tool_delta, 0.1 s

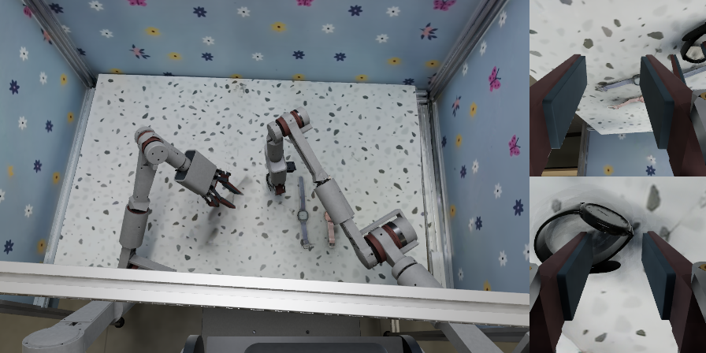R 34 1172 425, 4 100 -6, 24 -7 -97, 33. L -89 1077 355, 54 82 -17, 30 0 95, 34. Camera 1212, 0 93 36, 100 0 0

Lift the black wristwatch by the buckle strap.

R499500511500500500501 L496502500500500501501
